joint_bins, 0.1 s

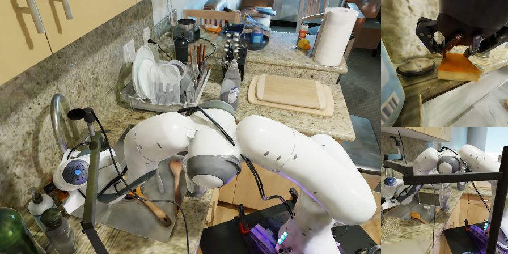R joints 72 59 -19 -74 -45 164 78, 470 736 173, 63 34 -69, 48 -88 0, 56. Camera -304 493 961, 73 -26 -63, -33 -94 0

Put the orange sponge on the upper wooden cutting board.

138 115 116 104 121 137 137 47
